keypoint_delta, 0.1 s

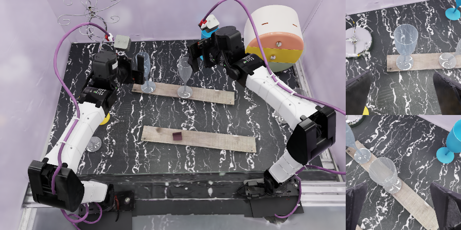R 78 688 615, -49 43 76, 84 0 54, 91. L -171 691 566, 21 37 90, 98 0 -22, 90. Camera 962, -3 88 47, 100 3 0

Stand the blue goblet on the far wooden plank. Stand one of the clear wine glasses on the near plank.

R512512538503507504516506500 L483502473486522503473525484
